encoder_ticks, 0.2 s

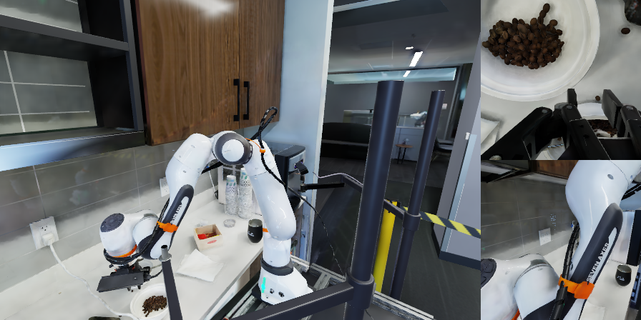R joints 36 20 14 -124 -34 137 115, 386 398 83, 21 -20 -96, 64 77 -2, 28. Camera -380 715 771, 60 -76 -25, -79 -62 0
2463,2281,2212,639,1665,3608,3357,28

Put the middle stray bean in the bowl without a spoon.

2505,2348,2178,743,1634,3532,3449,28
